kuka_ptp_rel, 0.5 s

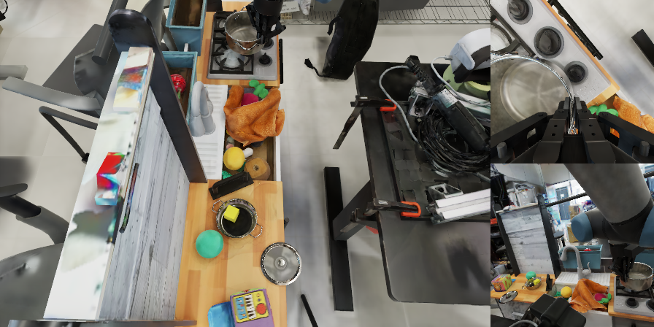R joints -216 -48 100 -148 -90 93, 603 -280 238, 8 -7 -99, -77 62 -10, 5. Camera 600 450 886, 3 -44 -90, -100 -7 0

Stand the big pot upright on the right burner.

PTP_REL {A1 -6.28, A2 5.56, A3 -12.01, A4 7.02, A5 2.81, A6 -27.79}
GRIP(0.1)
